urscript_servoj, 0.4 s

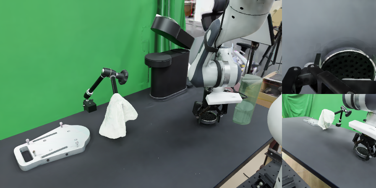R joints -23 28 -5 -132 9 160 -8, 452 -248 17, 0 0 -100, 48 88 0, 81. Camera -80 487 596, 73 -51 -46, -57 -82 0
servoj([-0.3988, 0.4949, -0.0859, -2.3046, 0.1600, 2.7916, -0.1395])
rq_move(8)

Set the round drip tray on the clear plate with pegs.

servoj([-0.3828, 0.4222, -0.1048, -2.3352, 0.1418, 2.7560, -0.1244])
rq_move(128)
